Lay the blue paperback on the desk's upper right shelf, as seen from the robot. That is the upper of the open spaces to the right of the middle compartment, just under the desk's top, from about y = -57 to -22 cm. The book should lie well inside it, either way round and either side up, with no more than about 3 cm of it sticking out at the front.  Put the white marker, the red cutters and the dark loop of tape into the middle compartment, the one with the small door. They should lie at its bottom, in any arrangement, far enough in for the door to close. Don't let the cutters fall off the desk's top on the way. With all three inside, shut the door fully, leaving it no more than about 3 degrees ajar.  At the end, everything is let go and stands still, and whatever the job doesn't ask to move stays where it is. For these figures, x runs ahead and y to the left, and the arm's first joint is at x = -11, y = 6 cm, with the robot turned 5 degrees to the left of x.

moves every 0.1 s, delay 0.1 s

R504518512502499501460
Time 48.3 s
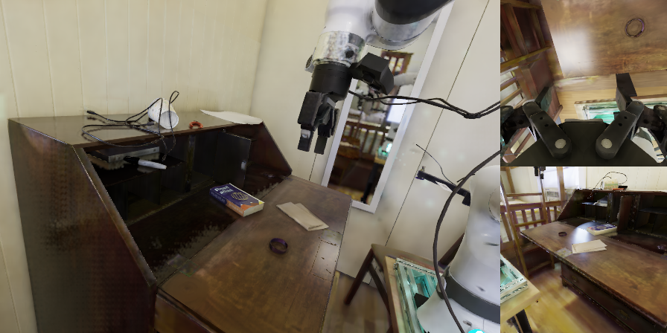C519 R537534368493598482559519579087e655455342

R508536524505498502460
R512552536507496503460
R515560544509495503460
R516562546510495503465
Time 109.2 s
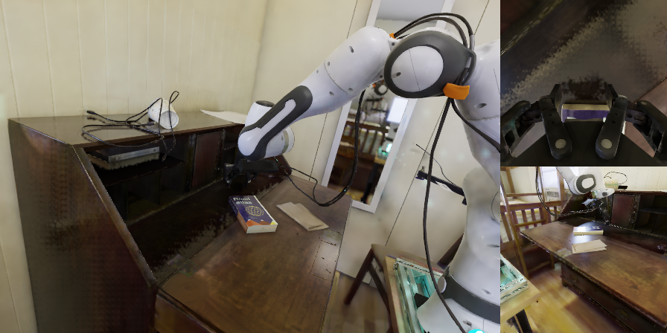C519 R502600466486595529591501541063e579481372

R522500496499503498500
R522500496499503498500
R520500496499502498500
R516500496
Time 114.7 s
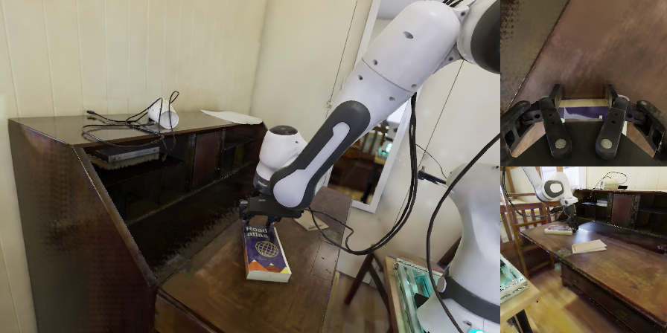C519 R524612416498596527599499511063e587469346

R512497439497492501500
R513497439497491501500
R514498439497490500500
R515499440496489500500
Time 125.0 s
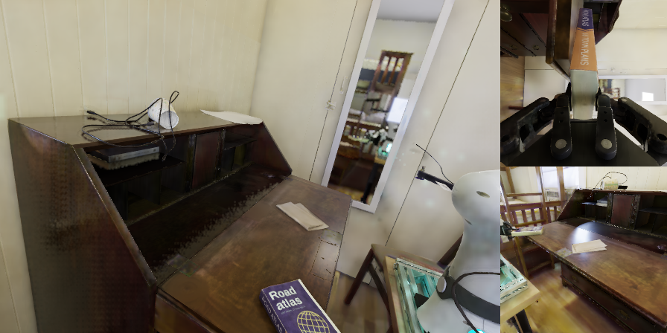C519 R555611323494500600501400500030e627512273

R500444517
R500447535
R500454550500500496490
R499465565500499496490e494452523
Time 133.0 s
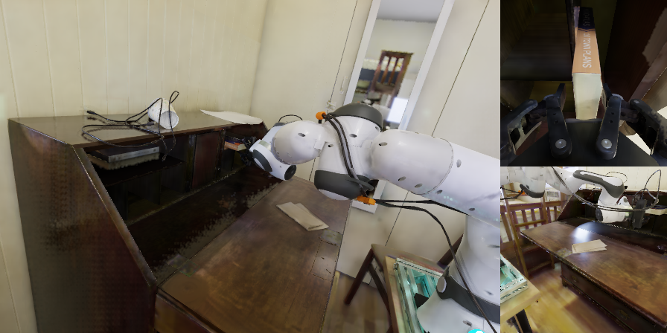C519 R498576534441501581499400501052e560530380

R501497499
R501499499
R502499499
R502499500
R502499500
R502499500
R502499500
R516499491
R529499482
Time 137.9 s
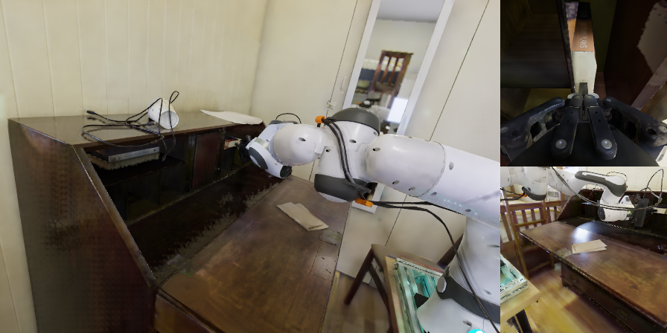C519 R496575536442501582499400501000e561533382

R543485456500504501540
R535483456500505501540
R529481460500505502540
R522482473500503503540
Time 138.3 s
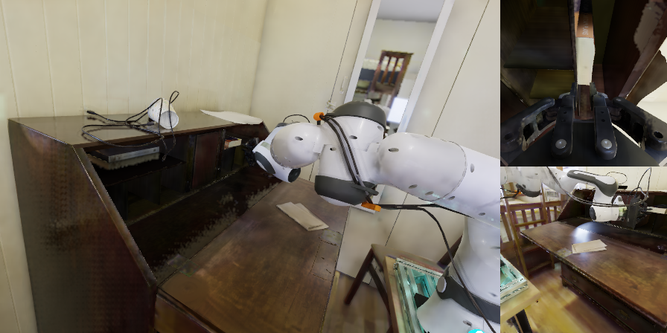C519 R504575526446502584497400500024e558529370

R518485486500502504540
R514486495500501504540
R511486500501500504540
R508486501501499504534
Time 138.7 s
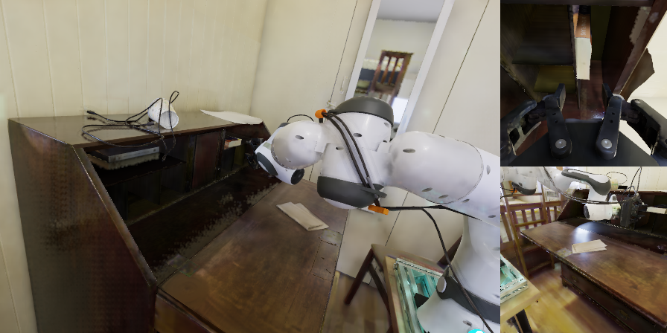C519 R508574521448502585497400501058e556527363

R506486500501499504526
R505488499500500503517
R503492498500500502508
R500496497
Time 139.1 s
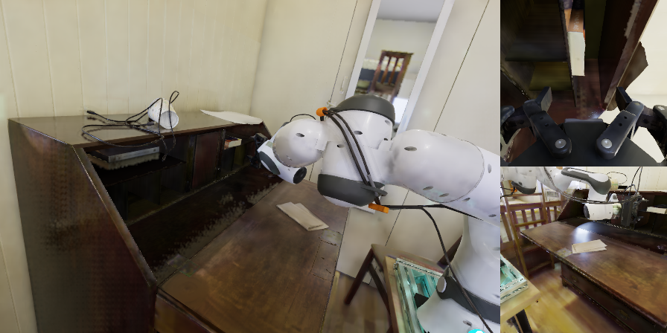C519 R510571522448500585499400500087e556526363

R499499498
R499501499
hold
hold
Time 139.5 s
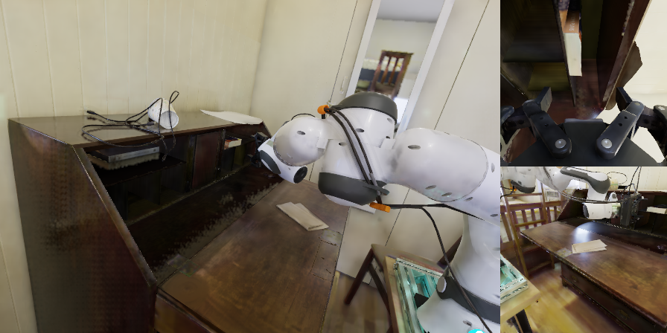C519 R510570521448500585501400500087e556525362

R499502501
R499501501
R499501501
R499501501
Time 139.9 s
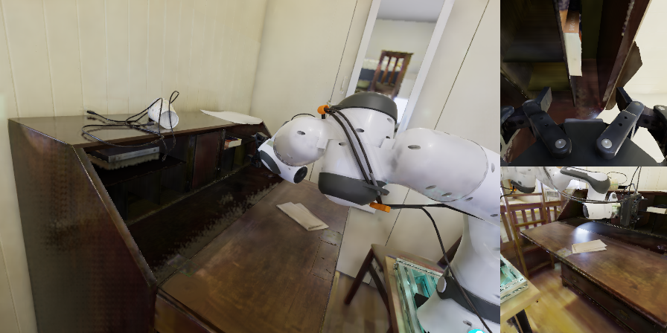C519 R510570521448500585501400500087e556525362

R499501501
R499501501
hold
R499501501
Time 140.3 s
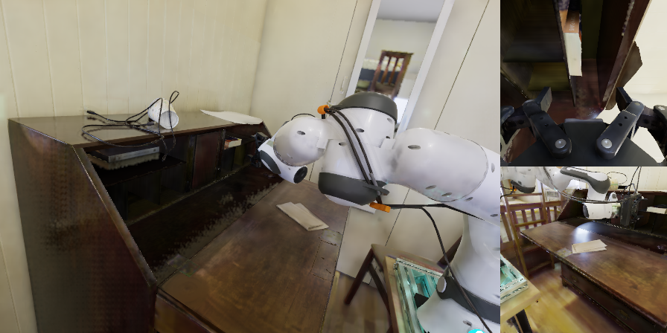C519 R510570521448500585501400500087e556525362

hold
R499501501
hold
hold
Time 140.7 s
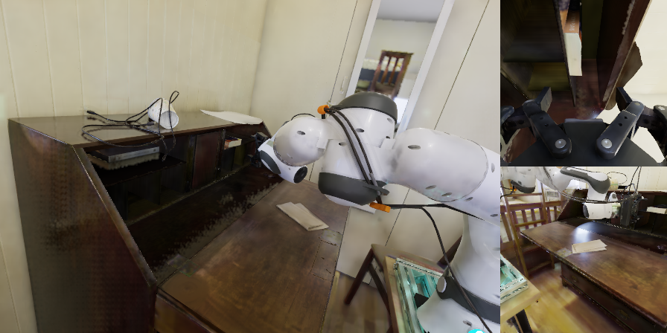C519 R510570521448500585500400500087e556525362

done
